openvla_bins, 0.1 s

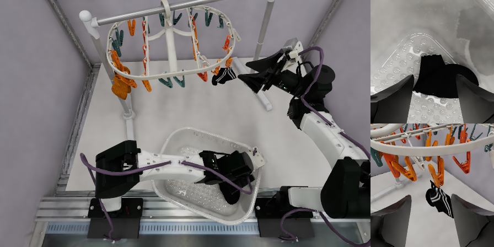R 198 -171 676, -84 -51 15, 53 -74 42, 53. L 179 196 786, 58 17 80, 42 78 -47, 59. Camera 856, -4 -49 -87

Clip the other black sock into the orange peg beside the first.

125 129 128 128 128 129 150 128 129 130 128 126 128 172
